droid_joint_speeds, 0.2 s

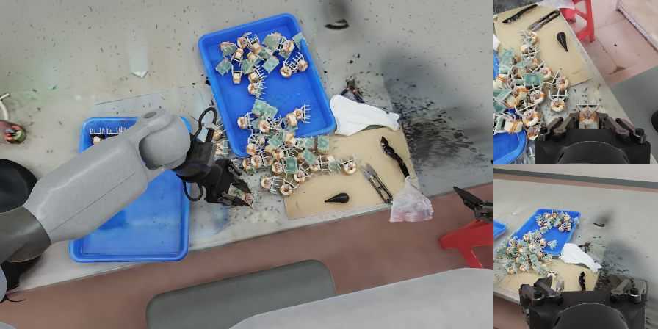R joints 83 -75 -86 115 3 -29 -79, 290 -451 234, 74 31 -60, 37 -93 -2, 89. L joints 3 -65 62 -75 -14 11 55, 383 -55 55, -25 -50 -83, -90 43 1, 26. Camera 111 6 1116, 31 -7 -95, -22 -98 0

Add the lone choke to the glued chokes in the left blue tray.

[0.00, 0.00, 0.00, 0.00, 0.00, 0.00, 0.00, 0.00, 0.26, 0.62, -0.48, -0.67, -0.27, 0.89, -0.52, 0.86]
